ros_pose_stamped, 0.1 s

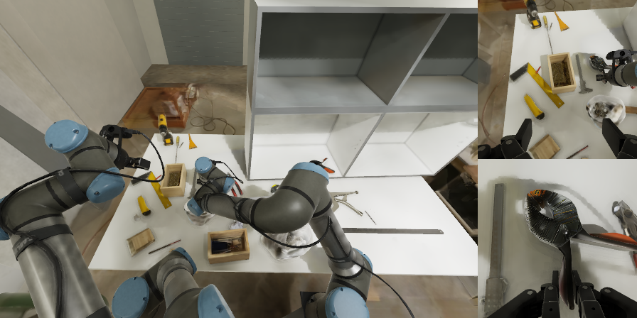R 573 184 37, 33 2 -94, 6 -100 0, 20. L 371 397 418, 49 1 -87, -1 -100 -2, 88. Camera -88 1 966, 69 2 -73, 4 -100 1
right_pose: {position: {x: 0.5733, y: 0.1837, z: 0.0369}, orientation: {x: -0.985, y: -0.030, z: -0.170, w: 0.003}}
right_gripper: {position: 0.0195}
left_pose: {position: {x: 0.3706, y: 0.3973, z: 0.4184}, orientation: {x: -0.968, y: 0.007, z: -0.252, w: 0.008}}
left_gripper: {position: 0.0876}

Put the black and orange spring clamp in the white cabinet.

right_pose: {position: {x: 0.5746, y: 0.1853, z: 0.0528}, orientation: {x: -0.985, y: -0.029, z: -0.172, w: 0.006}}
right_gripper: {position: 0.0001}
